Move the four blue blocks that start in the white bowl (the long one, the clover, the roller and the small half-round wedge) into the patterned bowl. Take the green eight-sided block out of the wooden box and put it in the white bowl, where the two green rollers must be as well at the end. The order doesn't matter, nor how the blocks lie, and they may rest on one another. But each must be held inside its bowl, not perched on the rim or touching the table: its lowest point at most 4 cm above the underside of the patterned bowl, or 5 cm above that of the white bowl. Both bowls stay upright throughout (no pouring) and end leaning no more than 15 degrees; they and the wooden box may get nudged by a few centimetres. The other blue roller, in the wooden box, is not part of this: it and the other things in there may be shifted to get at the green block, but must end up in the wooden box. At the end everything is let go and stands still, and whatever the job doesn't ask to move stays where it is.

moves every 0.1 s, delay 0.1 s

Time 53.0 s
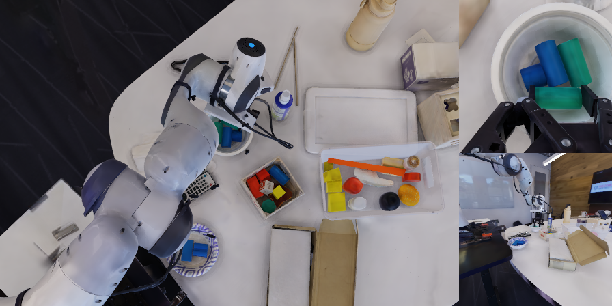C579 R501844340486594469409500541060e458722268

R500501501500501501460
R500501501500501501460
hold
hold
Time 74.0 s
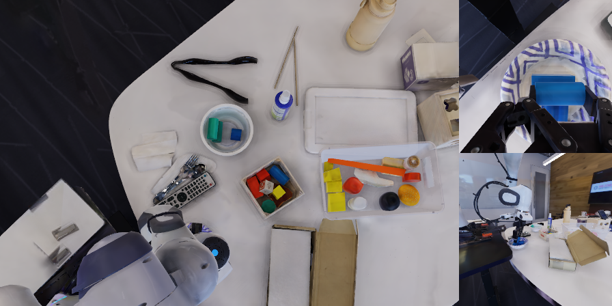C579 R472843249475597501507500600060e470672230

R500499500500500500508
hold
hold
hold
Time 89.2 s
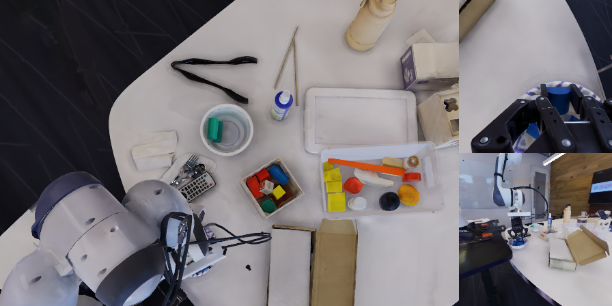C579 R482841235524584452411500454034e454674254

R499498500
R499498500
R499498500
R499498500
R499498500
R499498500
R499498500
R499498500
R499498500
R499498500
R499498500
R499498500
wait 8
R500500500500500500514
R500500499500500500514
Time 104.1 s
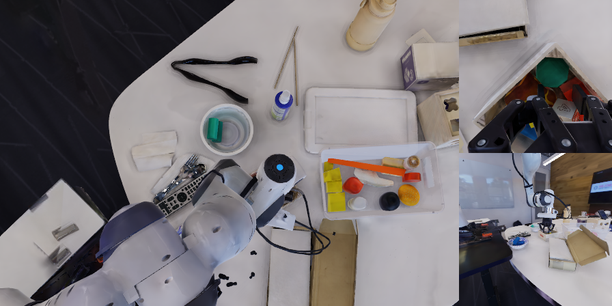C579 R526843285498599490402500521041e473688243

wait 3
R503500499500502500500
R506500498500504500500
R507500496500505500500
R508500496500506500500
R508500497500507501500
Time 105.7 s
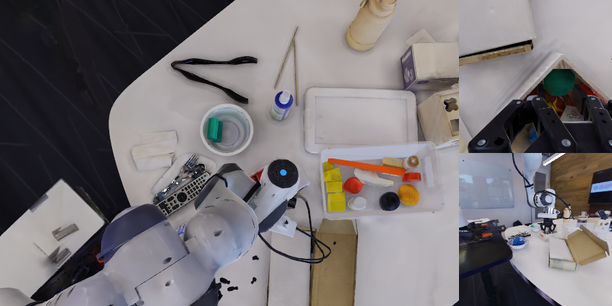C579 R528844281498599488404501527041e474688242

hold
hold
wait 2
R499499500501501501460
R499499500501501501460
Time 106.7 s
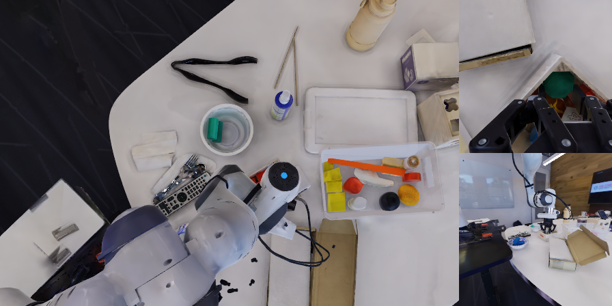C579 R528844280498599489404501529039e474688241

hold
hold
hold
R498496499
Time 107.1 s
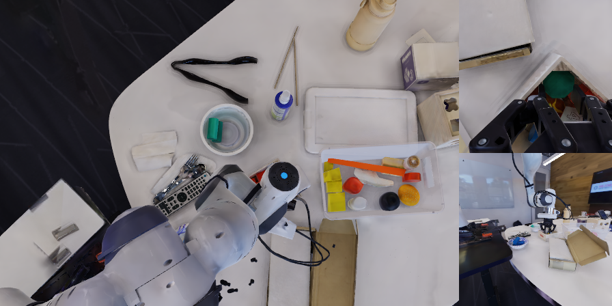C579 R528844281497599490404500529039e474688241

R496492497
R496481497
R497471498
R498461499
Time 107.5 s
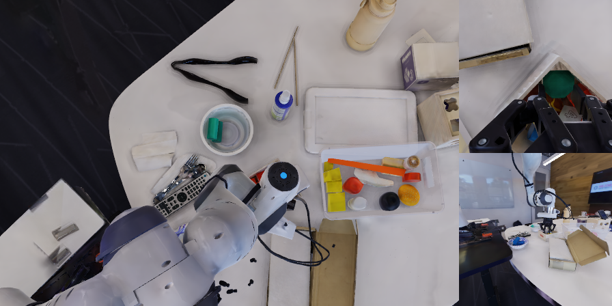C579 R527842281497599490404500528039e473686240

R498454499
R497449498
R496447497
R491446505
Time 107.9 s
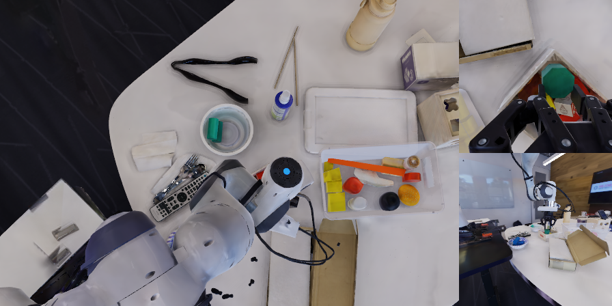C579 R528830282498600490404501528039e470678238

R487446513
R481458532
R477471548
R474486558
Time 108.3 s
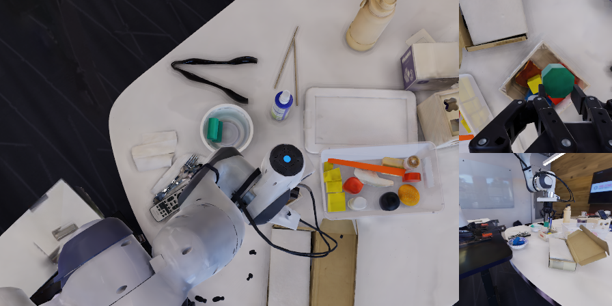C579 R525815288497600491404500527039e464669236

R474497564
R476503566498503500490
R479508567498503499490
R482514568498504499490
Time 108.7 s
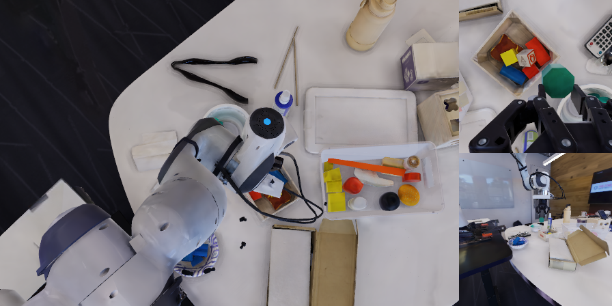C579 R514811306497600491403499525039e459669242

R483519568498504500490
R484525568498504500490
R485531568498504500490
R491543556498504499490
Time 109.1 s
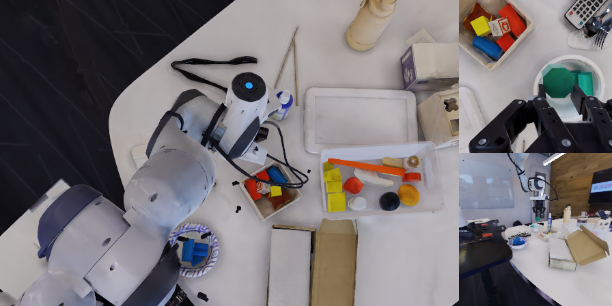C579 R506813324497600491403499525039e458675251

R496552544498504499490
R502557527498504499490
R508557515498504499490
R512551509498503498490
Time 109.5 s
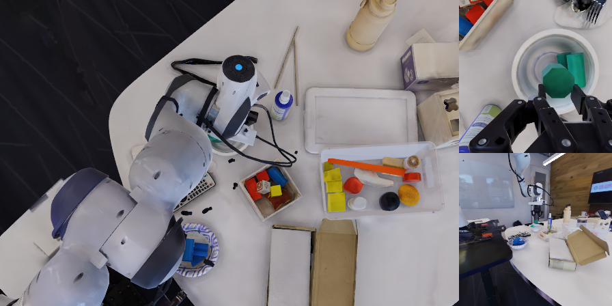C579 R501824336495599491403498526039e458686259

R514544508499503497490
R513538509500502496490
R512535509500502496490
R510529507500502495490
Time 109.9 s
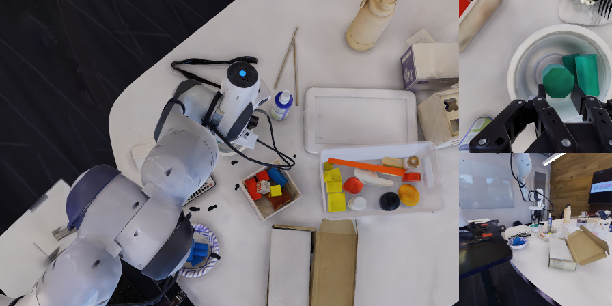C579 R501835336493599490404496527039e461694261

R508525505499501495490
R508519505499501495490
R508514505499501495490
R509511506499501495490
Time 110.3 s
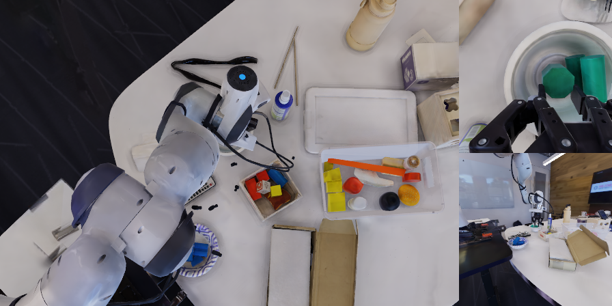C579 R501839336493599490404496527039e461698262

R510510505499501495490
R510510505499501495490
R509511504499501495490
R507510504499502496490
R504508504
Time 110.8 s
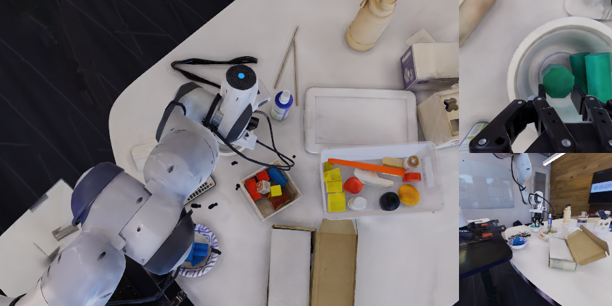C579 R502840336496599490404499528039e461699263

R503505503
R503501501
R502499500
R501498499
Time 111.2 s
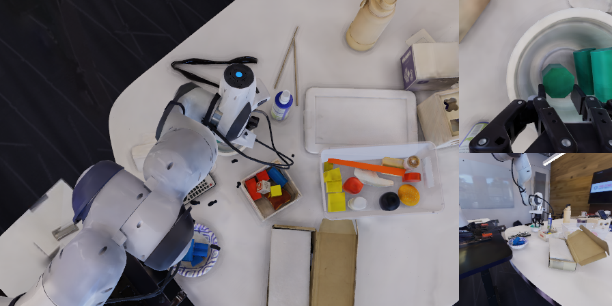C579 R503842337498599489404501529039e460702264

R499498498
R498498498
R498498498
R498498498
R498498498
R498498498
R498498498
R498498498
R498498498
R498498498
R498498498
R498498499
R498498499
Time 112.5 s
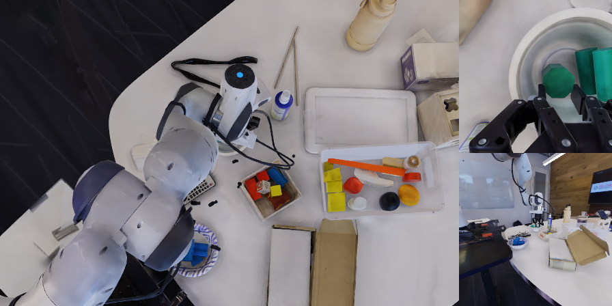C579 R504842337498599489404501529039e460702264

R499498499
hold
hold
hold
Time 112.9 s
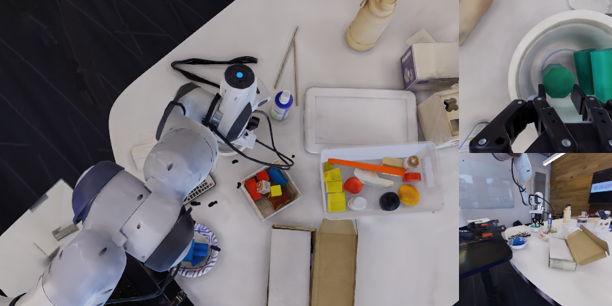C579 R503842337497599489404501529039e460701264

hold
hold
R500501501500499500514
R500500501500499500507
R500500501500499500507
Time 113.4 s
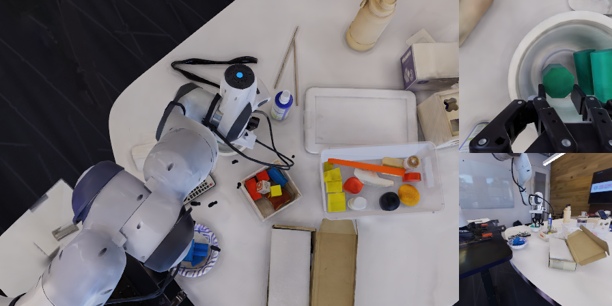C579 R503842337497599489404500529042e460701264

hold
hold
hold
hold
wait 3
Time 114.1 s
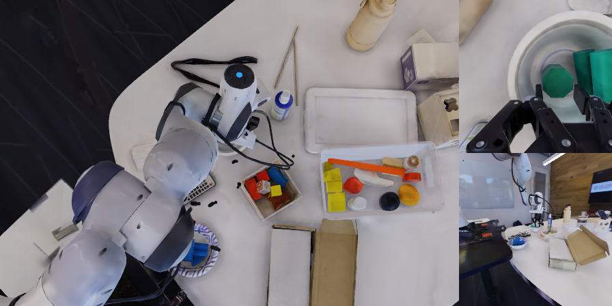C579 R503842337497599489404500529045e460701264

R499497498
R497493495
R497483493
R496473491
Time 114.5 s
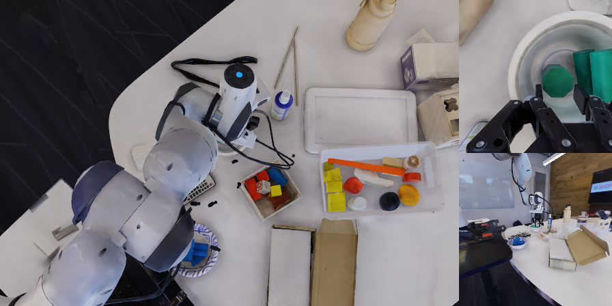C579 R503841337497599489404500528045e460700263

R497458492
R496446493
R494432494
R491422495
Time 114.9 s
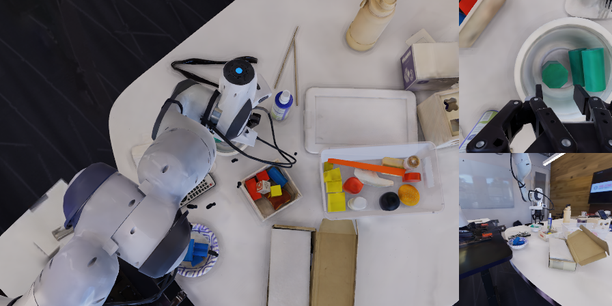C579 R504830337498600490404501528045e459692261

R485419498
R480420501
R477428503
R477436504500502502500
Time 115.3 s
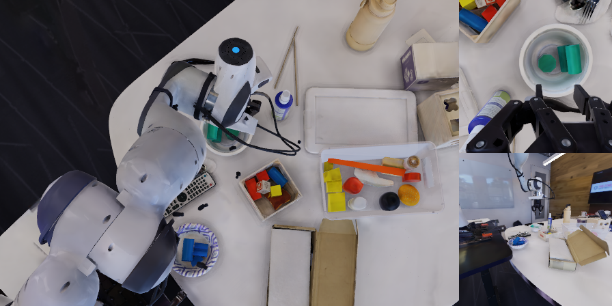C579 R502807339499599490404502527045e455678256

R480447503500503502500
R482455503500503502500
R484464502499503502500
R486471503499503502500
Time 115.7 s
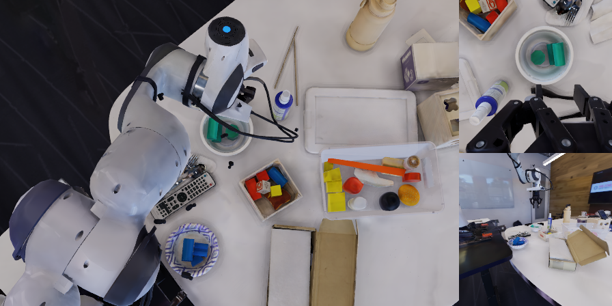C579 R498789341499600490403502526045e450669252

R489480504499504502500
R493486507500504502500
R495493506500504502500
R496497506500504502500
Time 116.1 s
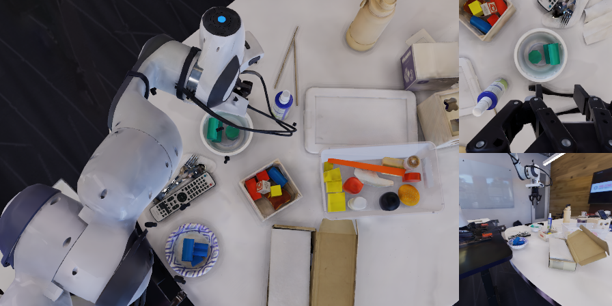C579 R496783342499599490403502525045e448666251

R496499505500504502500
R496499505500504502500
R496499505500504502500
R496499505500504502500
R497499505500503502500
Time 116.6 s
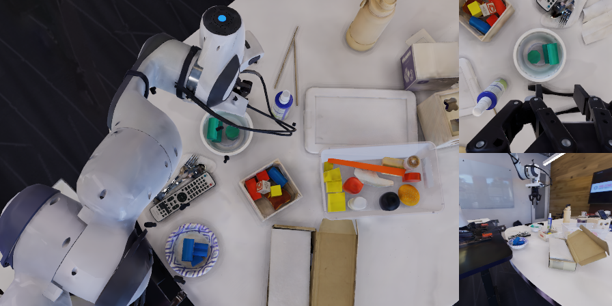C579 R495782342498599490404501526045e448666251

R499500504
R501502503
R502503502
R502504501
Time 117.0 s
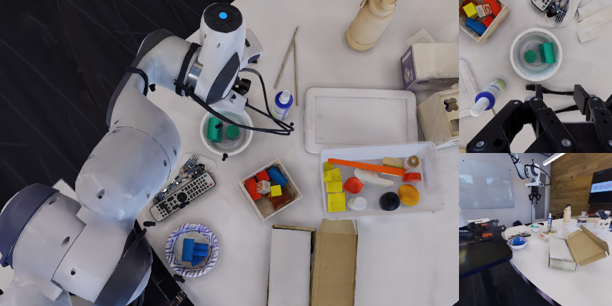C579 R494781343497599490404500528045e448666251

R502504501
R501502501
hold
hold
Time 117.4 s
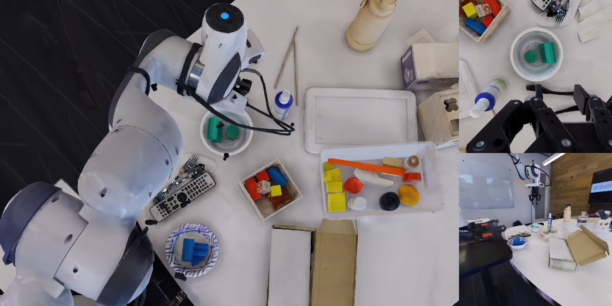C579 R495782343497599490404500529045e448667252

hold
hold
hold
hold
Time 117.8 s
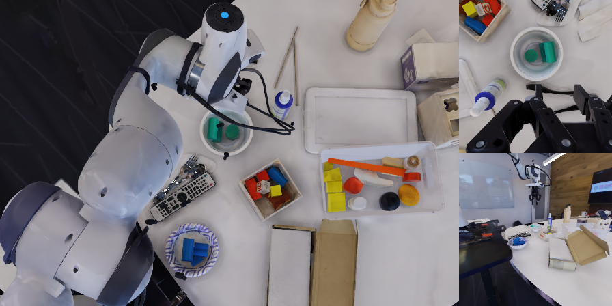C579 R495782343497599490404500529045e448667252

hold
hold
hold
hold
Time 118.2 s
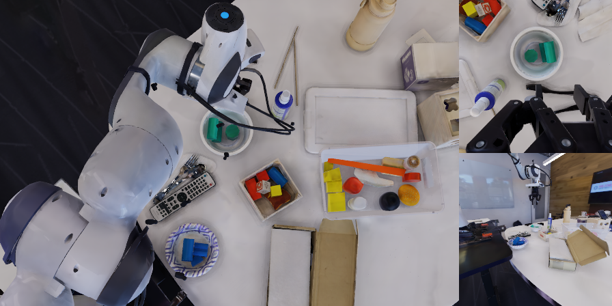C579 R495782343497599490404500529045e448667252

hold
hold
hold
hold
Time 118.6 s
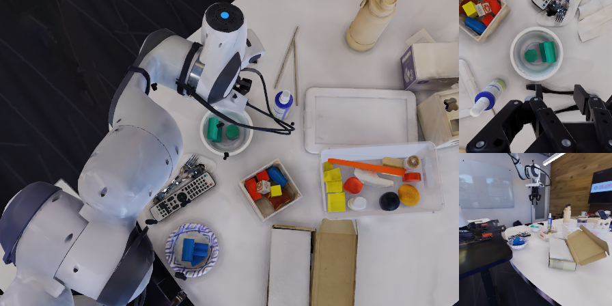C579 R495782343497599490404500529045e448667252

done
